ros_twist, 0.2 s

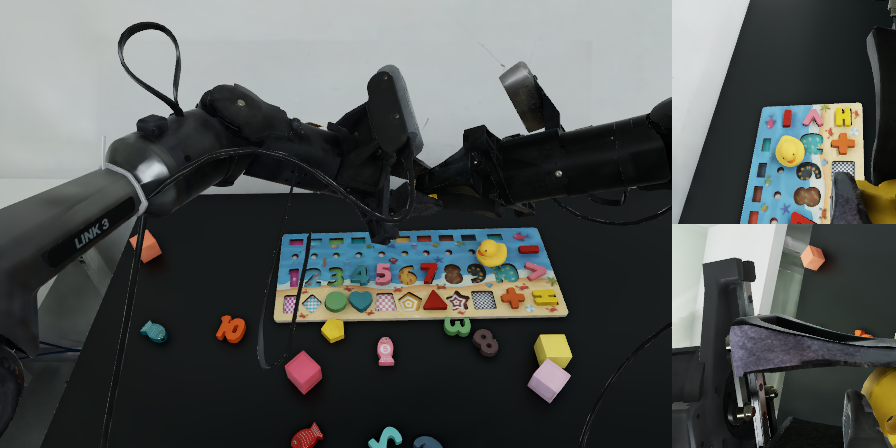R 389 -57 294, 31 81 -49, 16 -56 -81, 27. L 393 -45 291, 22 -80 -56, -96 -10 -25, 36. Camera 26 40 642, 68 2 -73, -3 -100 -5

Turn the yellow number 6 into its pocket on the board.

right_twist: {linear: {x: -0.004, y: 0.000, z: -0.002}, angular: {x: 0.00, y: 0.00, z: 0.00}}
right_gripper: {position: 0.000}
left_twist: {linear: {x: -0.002, y: -0.001, z: -0.001}, angular: {x: 0.00, y: 0.00, z: 0.00}}
left_gripper: {position: 0.049}
